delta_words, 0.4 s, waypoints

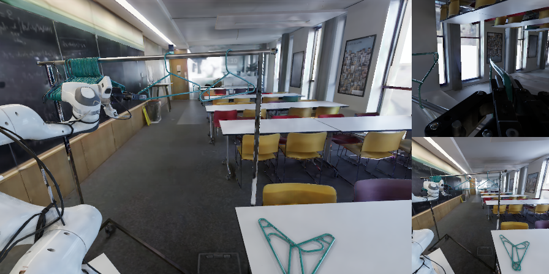R -327 112 1047, 76 16 63, -63 0 77, 9. Camera 772, -1 31 95, 100 3 0

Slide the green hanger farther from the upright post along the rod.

R left 1 up 4 tipaway 0 close 9
